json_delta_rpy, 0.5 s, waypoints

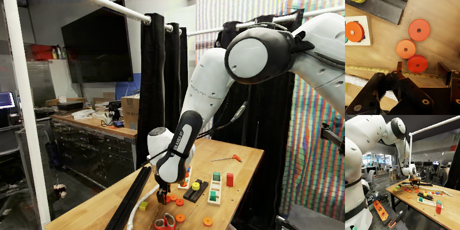R 622 73 32, 11 -17 -98, -53 82 -20, 58. Camera 108 480 561, 72 -65 -22, -68 -73 -5

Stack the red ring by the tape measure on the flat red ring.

{"arm": {"position": {"x": 4.3, "y": -1.3, "z": -14.0}, "rotation": {"roll": 0.3, "pitch": -0.1, "yaw": -0.8}}}
